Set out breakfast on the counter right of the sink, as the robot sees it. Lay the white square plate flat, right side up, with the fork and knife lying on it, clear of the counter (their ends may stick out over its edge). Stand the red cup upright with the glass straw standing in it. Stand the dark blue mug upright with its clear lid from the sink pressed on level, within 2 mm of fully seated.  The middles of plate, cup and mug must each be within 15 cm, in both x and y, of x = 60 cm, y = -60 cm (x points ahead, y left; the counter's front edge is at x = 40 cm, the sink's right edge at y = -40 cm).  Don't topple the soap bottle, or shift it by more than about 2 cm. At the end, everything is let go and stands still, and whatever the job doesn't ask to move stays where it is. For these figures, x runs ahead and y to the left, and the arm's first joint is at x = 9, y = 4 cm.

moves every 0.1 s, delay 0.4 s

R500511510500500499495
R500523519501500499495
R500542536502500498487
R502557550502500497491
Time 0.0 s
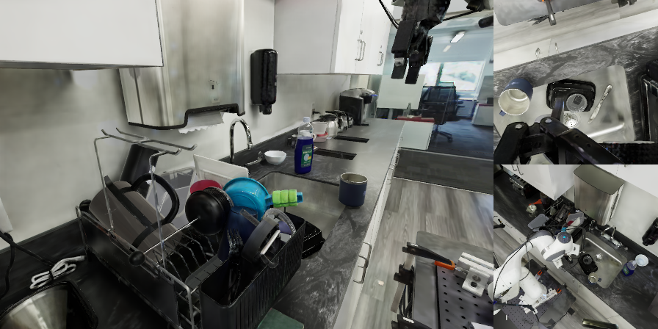C520 R582507390489599493425487435088e666452303

R503568558502499496484
R503573563502499495492
R503574564502499495484
R503573565502499495492
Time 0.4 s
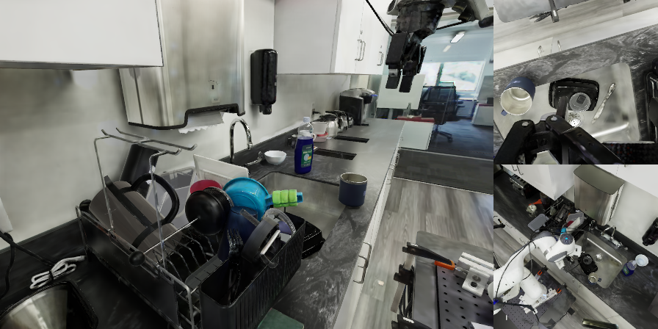C520 R582513394489599494425488435077e664451306

R503573566502499495482
R504573566503499494487
R504573567503498494482
R503571568503498494488
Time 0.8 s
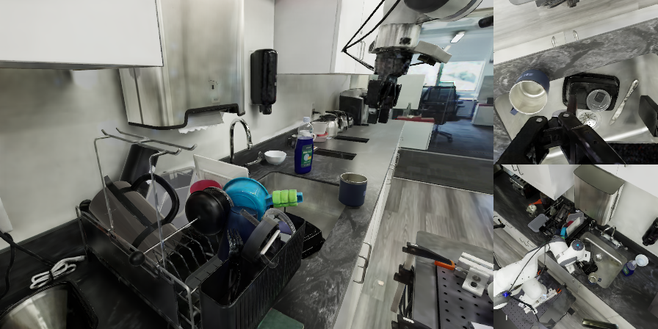C520 R582534411492600496424492436063e654444317

R501570557502498495489
R499570545501499496495
R498567530
R497563520
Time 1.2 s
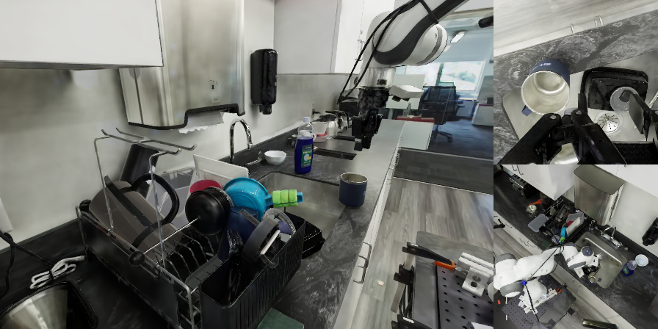C520 R583556427496600499424496436044e639440333

R497554514
R497546511
R496536510
R495529509
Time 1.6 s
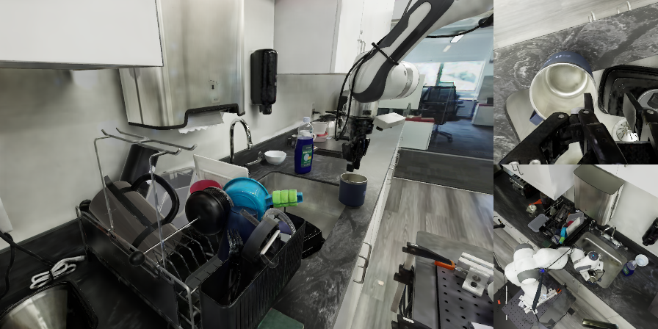C520 R584577437500600499424500435036e622442350

R495518509
R496509509
R497502508
R497499508
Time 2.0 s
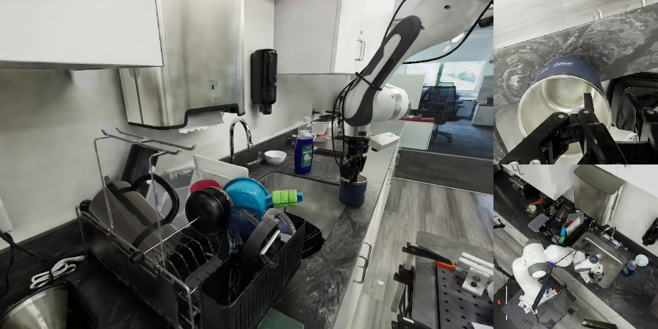C520 R584591438501600499424500435036e612446358

R497498507
R498498506
R498500503
hold
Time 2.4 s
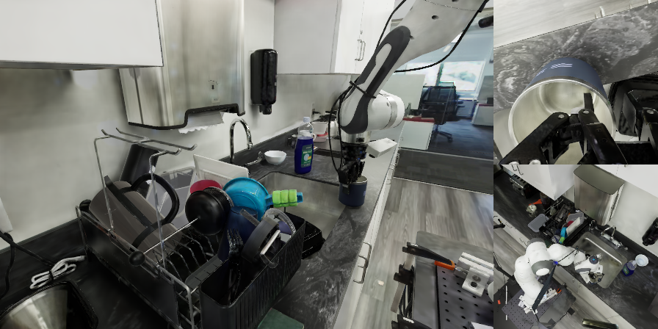C520 R584595439502600499424501435036e609448361

hold
hold
hold
hold
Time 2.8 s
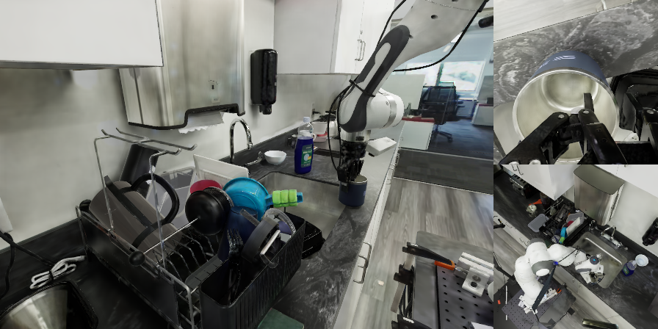C520 R583594441500600500424500435036e609448361

hold
R500496499
R499492498
R499492498500500500464
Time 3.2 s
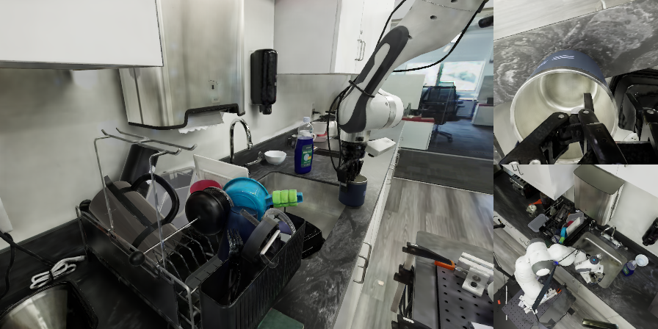C520 R583595440500600500424500435036e609448362

R499493497500500500464
R500493496500500500467
R500494496499500500476
R500494496499500500485
R500494496499500500493
R501484495499500500494
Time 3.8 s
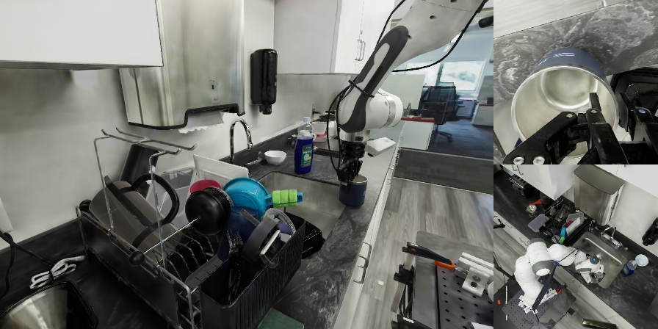C520 R583595441500600500424500435019e609448362

R501473495499500500494
R501465496
R502460497
R502468497
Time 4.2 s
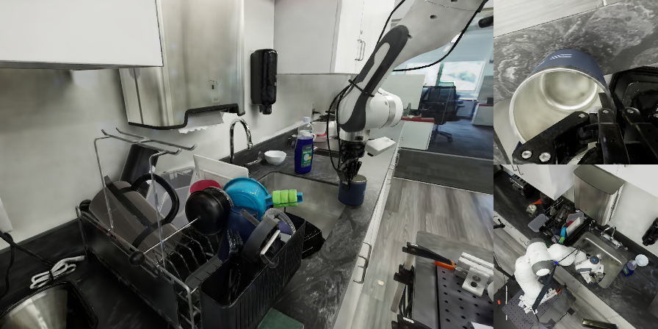C520 R582594441500600500424500434006e610448361

R502478497
R502488497
R503494496
R502497497
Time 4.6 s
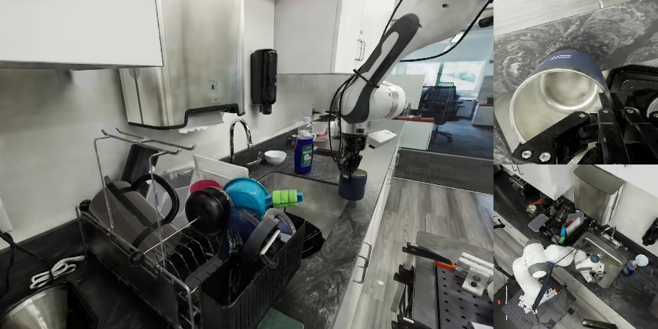C520 R582587441500600500425500433006e613446358

R502498498
R501498499
hold
hold
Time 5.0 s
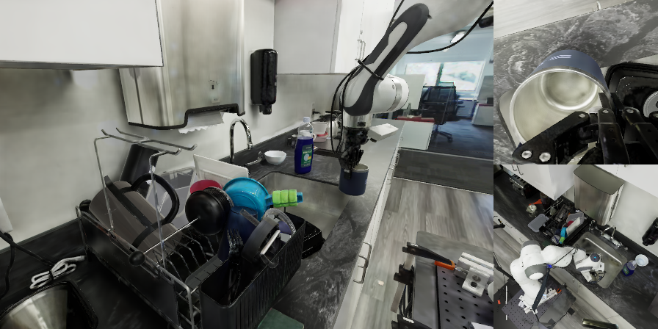C520 R582583440500600500425500434006e616444355

hold
hold
hold
R508501512500502500494
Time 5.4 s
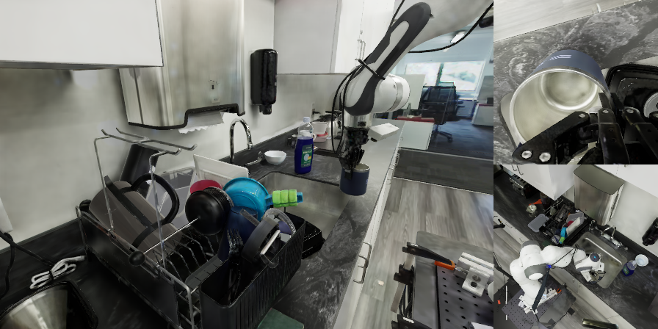C520 R583583440500600500424500435006e616444355

R517501525500503500494
R529501544500506500494
R538502561500507500494
R542505573500507500494
R543509578499507500494
R542512579499507499494
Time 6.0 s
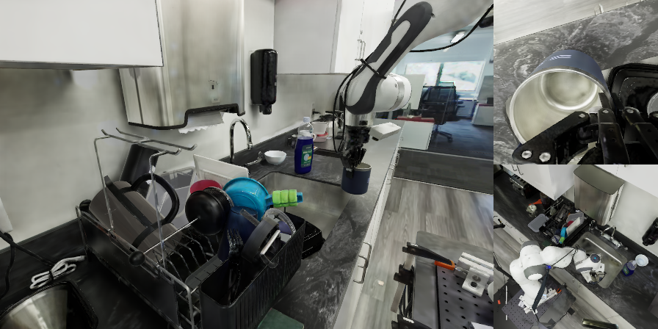C520 R585582442500600500423500437006e617444356

R540514580499506499494
R539514580499506499494
R539515581498506500494
R539515581498506500494
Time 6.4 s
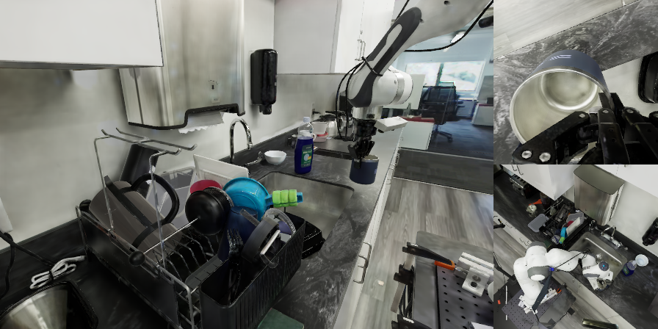C520 R599580459499600501417500445006e616447363

R539516582499506501494
R538517582499506501494
R537518582499506501494
R534523579499505502494
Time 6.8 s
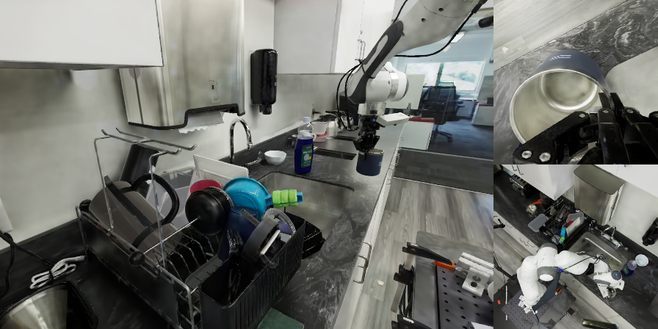C520 R613579479501600501412501453006e613455375

R531528577499505502494
R518541558499502503494
R506552541
R496553525499499503494
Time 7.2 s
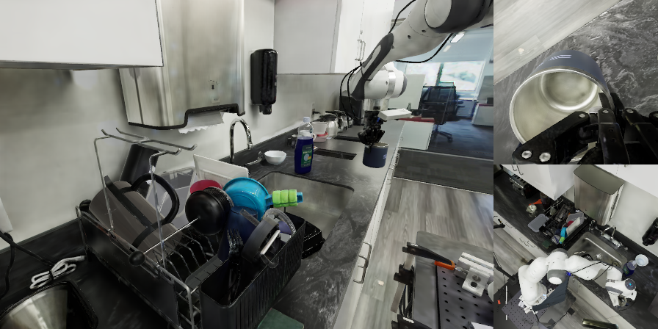C520 R627578499502600501408502462006e614466389

R490548516499498503494
R489534512500499503494
R491523511501499504494
R493516511501500504494
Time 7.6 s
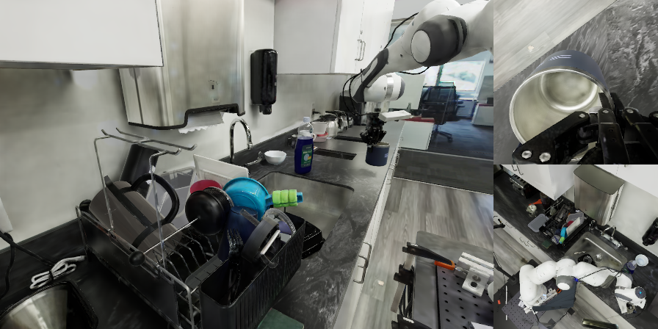C520 R636584512503600500406503466006e618479400

R494514510501500504494
R494515509501500504526
R494517507501500504526
R495516505500499503525
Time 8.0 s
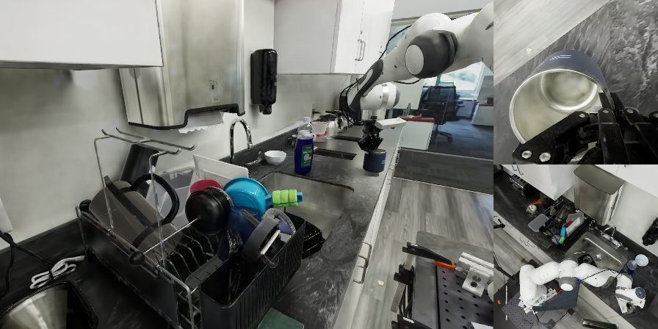C520 R635591514504600499406503465006e618484403

R497515504500499502516
R498511503500499501508
R499506502
hold
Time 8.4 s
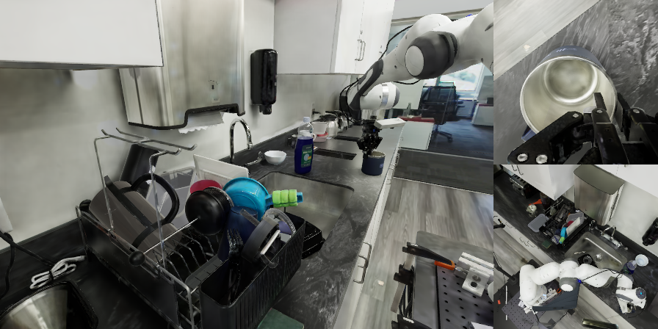C520 R634591515501600500406501466020e618485403

hold
R500497499
R501498499
R501499498
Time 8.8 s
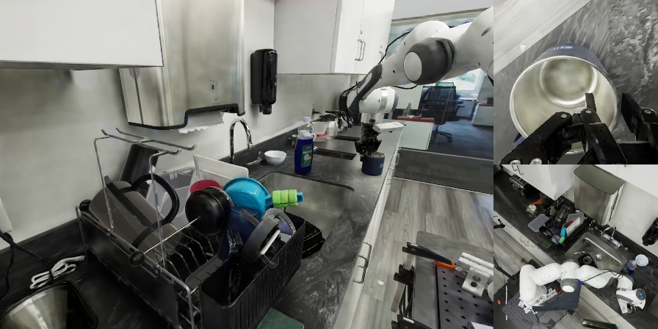C520 R634595516500600499406500465032e619488404

R501499498
R501499498
R500499498
R500499498
R500499497
R500499497
R500499497
R500499497
R500499498
R499499498
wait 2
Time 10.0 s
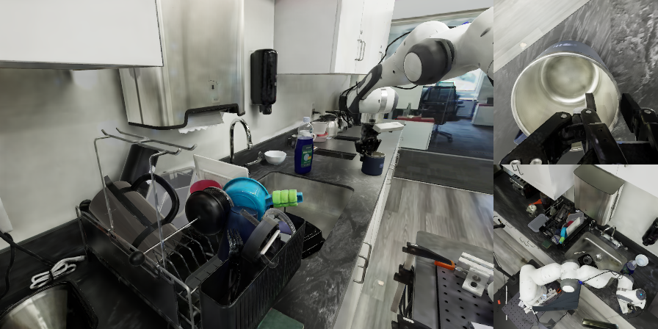C520 R634595516500600500406500465032e619488405

hold
hold
hold
hold
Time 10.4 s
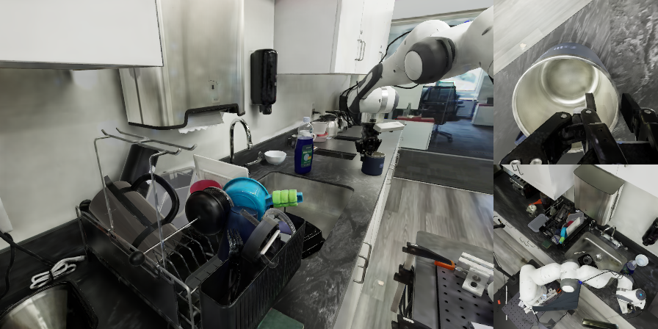C520 R634594516500600500406500465032e619488404

hold
R501485501
R501471501
R493458494500499500500
R487450485
R468468464498497499500
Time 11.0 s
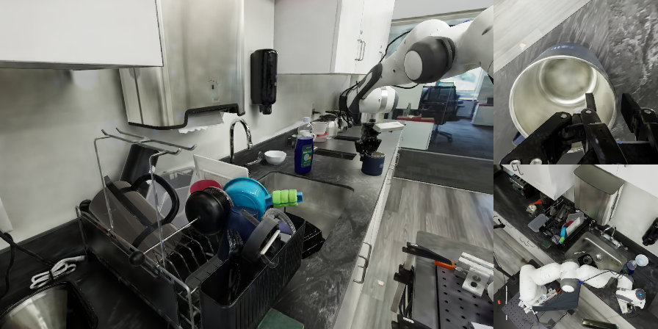C520 R633594516500600500406500465032e619487404

R453489447497496498500
R442508436496495498500
R439519432498495497500
R440521432499496497500
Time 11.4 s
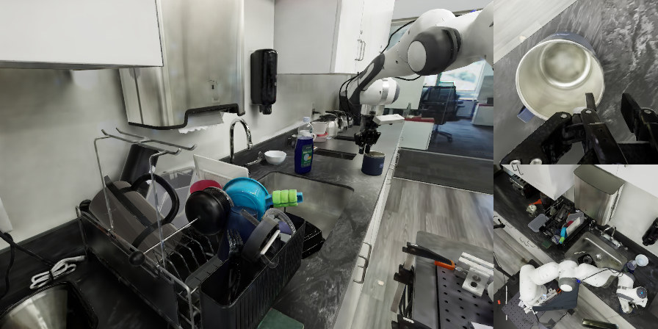C520 R630584517498600503407499464032e618482401

R442519433499497497500
R443516435500497498500
R443514438500497498500
R443513440501497499495
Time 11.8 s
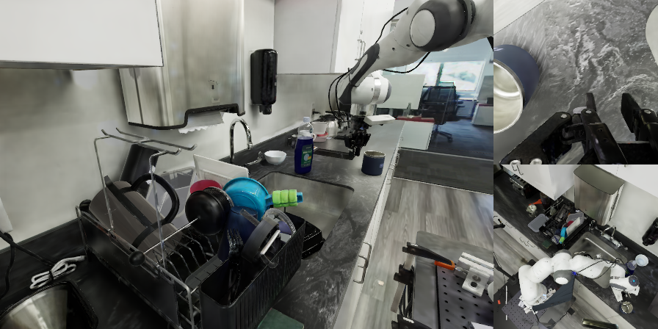C520 R611585501498600500410498457032e611471392

R443513441501497499495
R443514443501498499495
R443514444501498498500
R443514446501497498500
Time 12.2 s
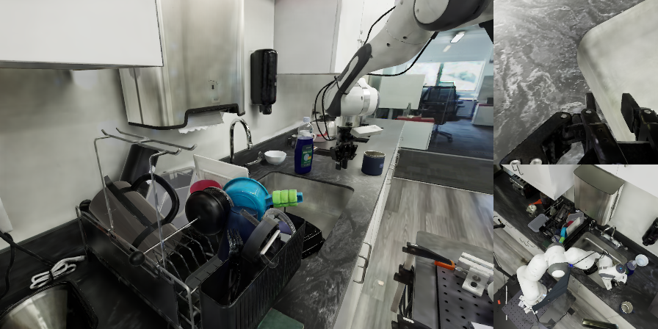C520 R591593482499600499413499452031e603464383

R442515448501497499500
R441515449501497499500
R441516451501498499500
R446522456501498499500
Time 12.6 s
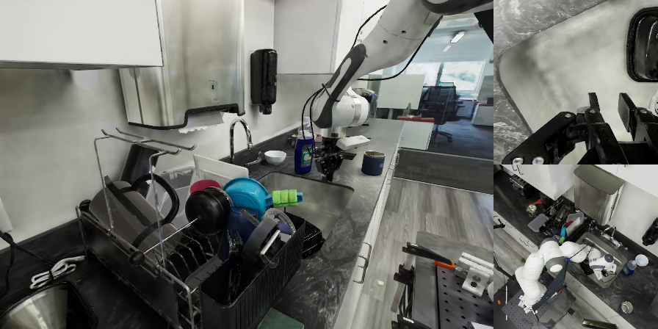C520 R571598463499600499415499447026e598460375

R451528462501499498500
R470536480
R486543496
R497535508502502498500
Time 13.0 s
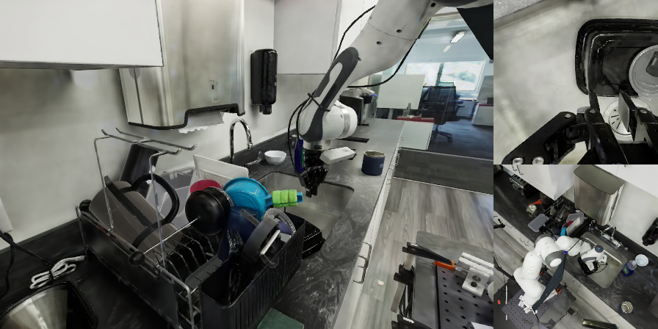C520 R552604445499600499419498442026e592460370

R501525514501503499500
R498513515501503500500
R495506515500503500500
R494503514
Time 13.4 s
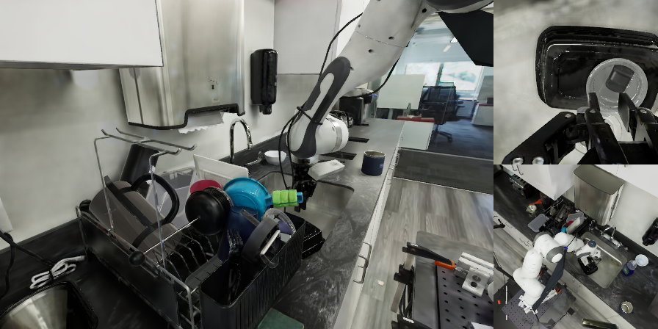C520 R542612434500600499421499439026e587462368

R494503513
R496505510
R498506505
R499505501
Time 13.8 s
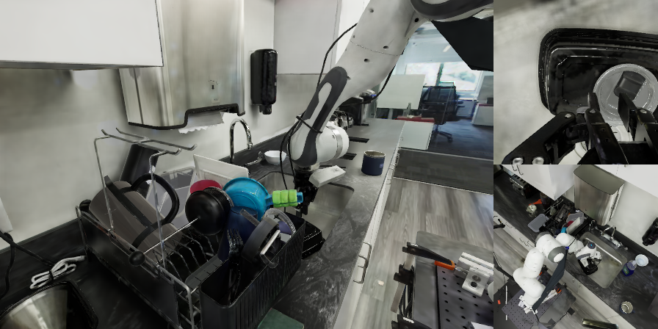C520 R543616435500600500421500439026e585465370

R500502499
hold
R501498498
R501497499
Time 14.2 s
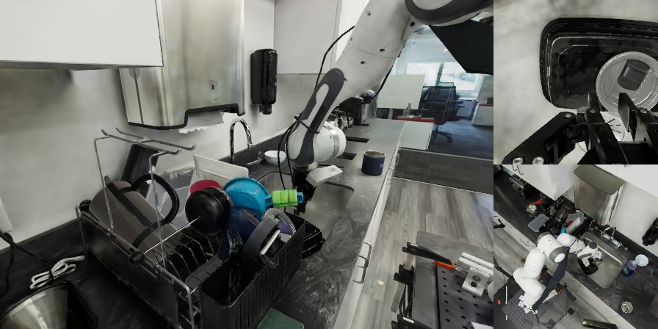C520 R542617438500600500419500441026e584466371

R501497499
R501497499
R501497499
R501497499
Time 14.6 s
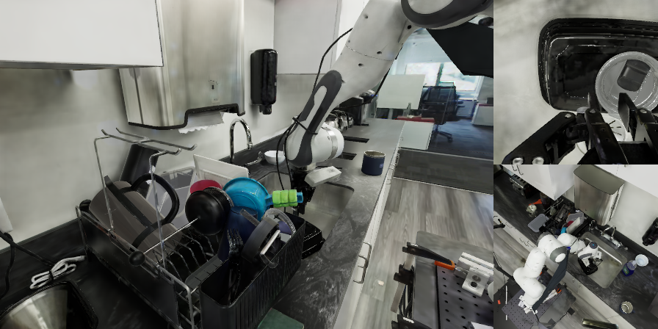C520 R541617438500600499419500441026e584467372

R501497499
R501497499
R501498499
R502498499
R502499499
R502499499
